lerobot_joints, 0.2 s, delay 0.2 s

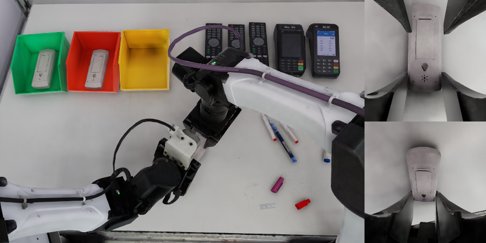R joints 45 114 89 -61 1 80, 254 -12 63, 6 3 -100, -58 -81 -6, 36. L joints -63 89 23 28 -23 -16, 202 32 19, 68 -48 -56, -58 -81 -1, 49. Camera 1 3 703, 42 4 -91, 2 -100 -4
{"right_j1.pos": 44.5, "right_j2.pos": 114.5, "right_j3.pos": 88.8, "right_j4.pos": -61.0, "right_j5.pos": 0.6, "right_j6.pos": 79.9, "right_grip.pos": 42, "left_j1.pos": -63.1, "left_j2.pos": 88.8, "left_j3.pos": 23.0, "left_j4.pos": 27.9, "left_j5.pos": -22.9, "left_j6.pos": -15.8, "left_grip.pos": 56}

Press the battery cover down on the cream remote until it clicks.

{"right_j1.pos": 30.8, "right_j2.pos": 106.7, "right_j3.pos": 89.1, "right_j4.pos": -66.1, "right_j5.pos": 1.8, "right_j6.pos": 58.5, "right_grip.pos": 42, "left_j1.pos": -63.1, "left_j2.pos": 87.9, "left_j3.pos": 23.7, "left_j4.pos": 25.1, "left_j5.pos": -23.0, "left_j6.pos": -16.1, "left_grip.pos": 35}
